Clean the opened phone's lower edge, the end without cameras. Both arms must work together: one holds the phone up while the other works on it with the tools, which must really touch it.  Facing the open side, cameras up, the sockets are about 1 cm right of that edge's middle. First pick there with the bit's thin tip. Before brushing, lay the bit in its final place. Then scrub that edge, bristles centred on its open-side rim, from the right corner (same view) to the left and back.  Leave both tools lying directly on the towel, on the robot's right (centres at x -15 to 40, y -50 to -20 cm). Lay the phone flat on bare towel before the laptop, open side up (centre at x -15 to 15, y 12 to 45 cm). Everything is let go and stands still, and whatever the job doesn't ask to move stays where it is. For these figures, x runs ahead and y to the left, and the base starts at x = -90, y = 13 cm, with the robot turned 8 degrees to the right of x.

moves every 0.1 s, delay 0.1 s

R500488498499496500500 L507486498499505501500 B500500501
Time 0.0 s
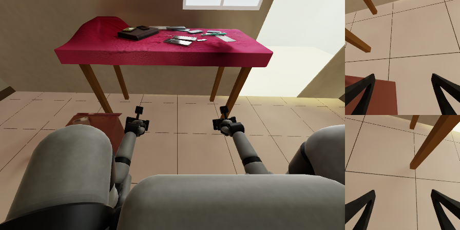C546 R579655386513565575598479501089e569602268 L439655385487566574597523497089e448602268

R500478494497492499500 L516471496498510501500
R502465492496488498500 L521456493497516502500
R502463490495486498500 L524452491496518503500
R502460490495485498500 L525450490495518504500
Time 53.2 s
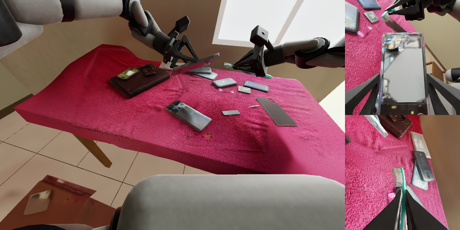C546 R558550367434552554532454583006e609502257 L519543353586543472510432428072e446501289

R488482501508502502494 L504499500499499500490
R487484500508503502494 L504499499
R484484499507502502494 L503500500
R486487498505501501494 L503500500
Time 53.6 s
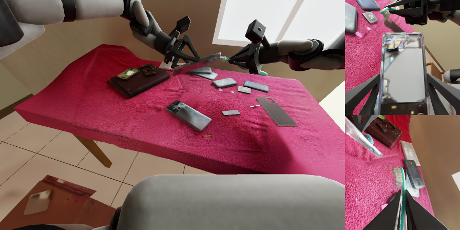C546 R553545368435543562537447576006e609501256 L520543353586542472510430429072e446501290

R489491498e503501498 L502500500
R490494497e503502499 L503500499
R493493498 L503500499499500501490
R496493499 L503500499
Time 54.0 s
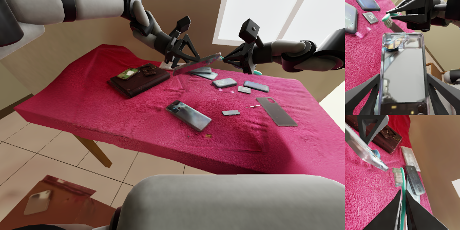C546 R548544367434541563537445575006e610502256 L520543353586542472510430429072e446501290

R493491498 L503500500
R492491498502500501494 L502499500
R496492499 L502499500
R498491500
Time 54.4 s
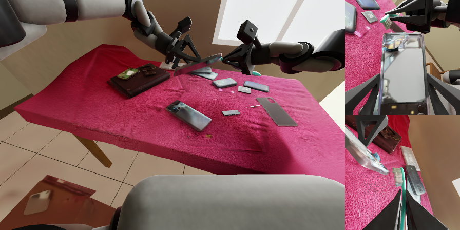C546 R547545367435541564539445574006e610502256 L521543352586542471511430430072e446501290

R498492500
R498492500
R498492500
R498493499
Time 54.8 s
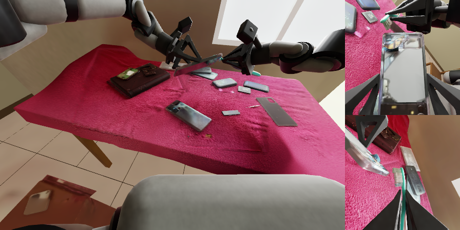C546 R547544367435540565539444574006e610502256 L521543352586542471511430429072e447501290

R499495499
R499496500
R500497500
R500497500
hold
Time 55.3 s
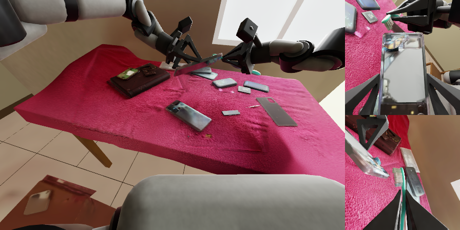C546 R546543366435540564538444573006e609502256 L521543352586542471511430429072e447501290

hold
hold
R500499501505502499494 L500497499496498501490
R500500501510503498494 L501494498491497502490
R500502500513504497494 L501492499490496502490
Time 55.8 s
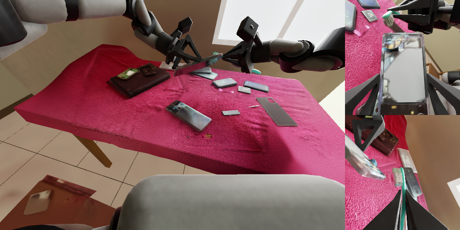C546 R546542367436537568540440570006e610502256 L521543352586542471513427433072e447500290

R501505499512504497494 L502492498490497501490
R501504500512504497494 L503492497489497501490
R501505500511504497494 L503492498489497501490
R499506499506501498494 L503494498494499500490
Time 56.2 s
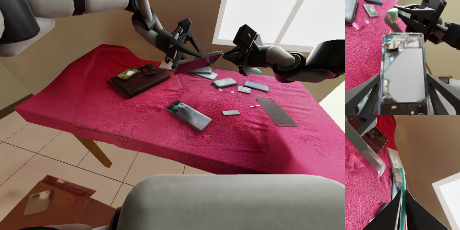C546 R547541368443525578541427554006e610502256 L521541352586541470519419445072e451500292

R498506498 L502496499
R497504499 L500498499
R498504499 L500498499
R498504499 L500498499
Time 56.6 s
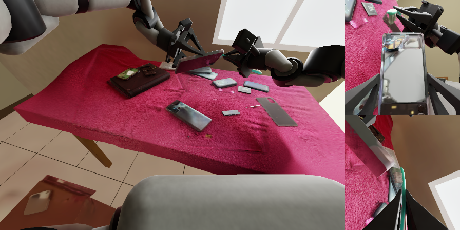C546 R548541367444523579541424551006e610503256 L522540351586540469520417448072e452500292

R498504499 L499498500
R498504499
R499502499
hold
hold
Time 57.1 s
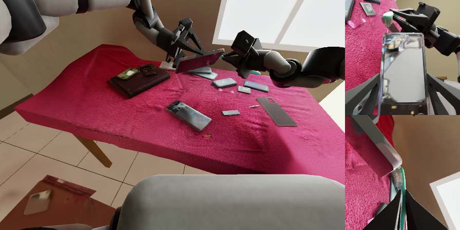C546 R547542367443524579540425552006e610503256 L522539351587539469519417448072e452500292

hold
R498503499
R497505499
R497505499
R496503498
R496503497
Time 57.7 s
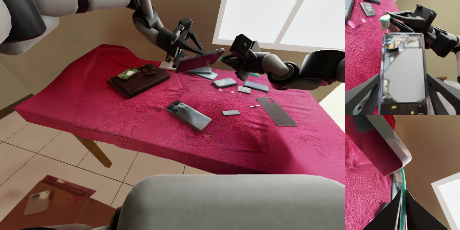C546 R546544367443524579540425552006e610503257 L522539351587539469519417448072e452500292

R495503496
R496503496
R497501497
R498501498
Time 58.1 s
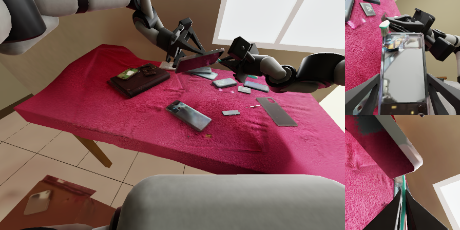C546 R545545365443523579540425552006e610503257 L522539351587539469519417448072e452500292

R499501499
hold
hold
hold
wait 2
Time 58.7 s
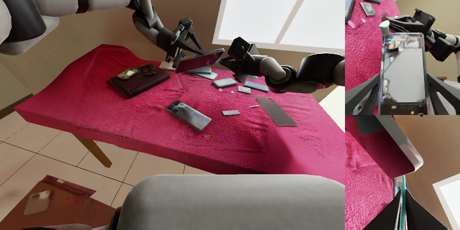C546 R545545365443523579541425551006e610503257 L522539351587539469519417448072e452500292

hold
R498500499
R498500498
R498497496
R499494495
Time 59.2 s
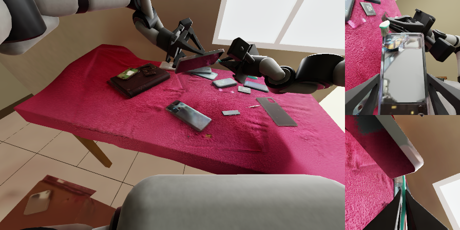C546 R545546365444523579541424551006e610503257 L522540351587539469519417448072e452500292

R500491494
R499490493
R499489493
R499488493
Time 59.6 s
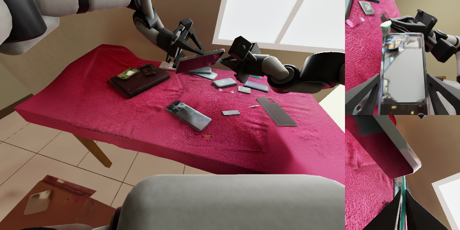C546 R545544363444524579540424551006e610503254 L522539351587538468518416449072e452500292

R499488494
R499489495
R500491496
R500491496
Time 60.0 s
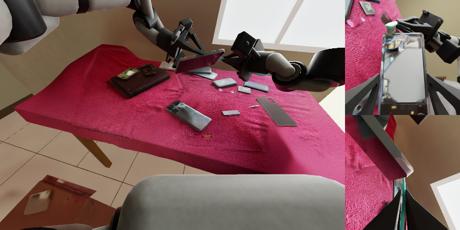C546 R545542362444524579540424551006e610502252 L522540351587539468519416449072e452500292

R500490496
R501491496
R500493498
R500495499
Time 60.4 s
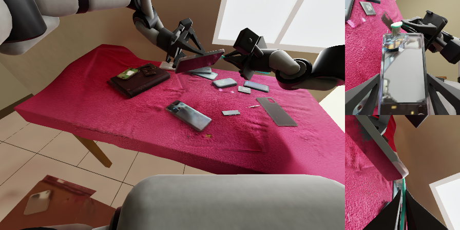C546 R546540360444524579540424552006e610501250 L522540351587539468519416448072e452500292

R500496499
R500496499
R500496499
R500496500
R499497500
R499497500
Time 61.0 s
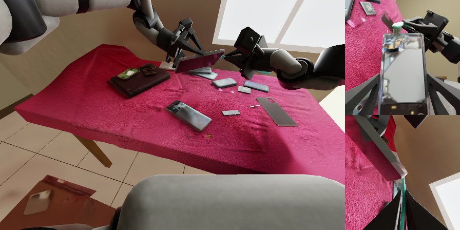C546 R546539360443524579540425552006e610501249 L522540351587539468519416448072e452500292

R500498500
hold
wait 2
R500496498
R501493496
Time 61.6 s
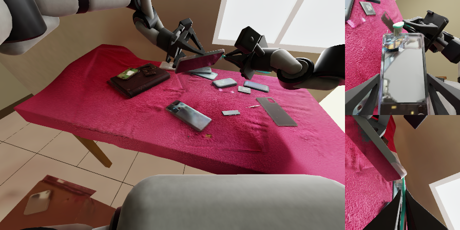C546 R546539360443524579540425552006e610501249 L522540351587539468519416448072e452500292

R501491494
R501491495
R501491495
R502492495
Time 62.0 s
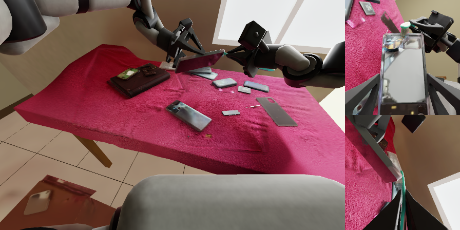C546 R546536358443524579540425552006e610500246 L522540351587539468519416448072e452500292

R502491494
R502491495
R502492495
R501493496
